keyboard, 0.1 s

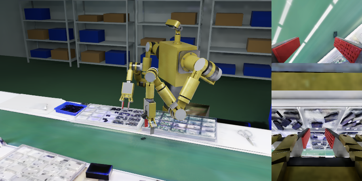R -83 816 1838, -13 87 -48, 96 0 -27, 41. L 82 757 1357, 0 100 1, -34 -1 94, 83. Camera 870, 0 34 94, 100 0 0

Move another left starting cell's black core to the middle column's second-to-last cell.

R> a1 f3
